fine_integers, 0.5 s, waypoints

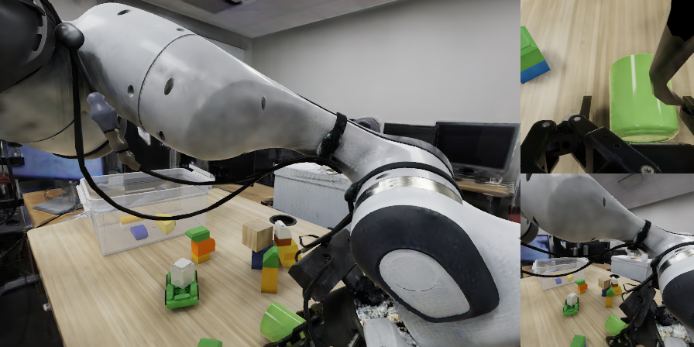R 433 -432 16, 4 73 -68, 100 -6 -1, 82. Camera 135 -585 356, 79 57 -23, 59 -80 5
43258,-43205,1642,-17986,-16819,-7693,8226

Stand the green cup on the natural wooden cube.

43242,-43015,3234,-19536,-18195,-5947,8171
